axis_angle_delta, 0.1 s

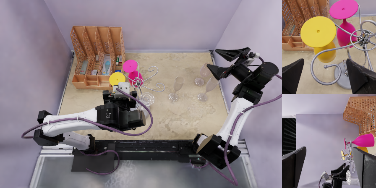R 299 -308 437, 84 55 0, -1 2 -100, 88. L 187 107 334, 99 6 -16, 5 -99 -11, 80. Camera -161 11 951, 49 0 -87, 0 -100 0

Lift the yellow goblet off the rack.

right rotation: 0.14 0.99 -0.06 0.1; gripper: 8.8
left position: 0.4 -0.5 2.7; rotation: -0.70 0.72 -0.03 3.0; gripper: 8.9
